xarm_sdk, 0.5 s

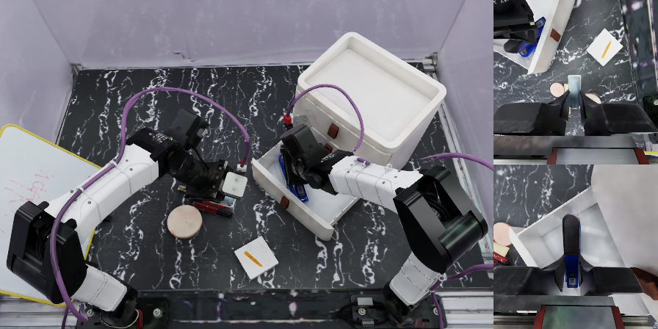R 330 -94 52, 61 17 -77, 23 -97 -4, 24. L 229 84 135, -7 -61 -79, -94 30 -14, 20. Camera -180 0 950, 51 2 -86, 0 -100 -3
right.set_servo_cartesian([330.1, -94.5, 52.2, -177.2, -39.5, 11.5])
right.set_gripper_position(224)
left.set_servo_cartesian([228.8, 84.4, 134.6, -169.6, -36.7, -114.0])
left.set_gripper_position(188)

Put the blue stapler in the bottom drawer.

right.set_servo_cartesian([334.9, -107.3, 48.5, -180.6, -41.5, 11.1])
right.set_gripper_position(329)
left.set_servo_cartesian([228.7, 84.4, 134.6, -169.5, -36.7, -114.0])
left.set_gripper_position(0)
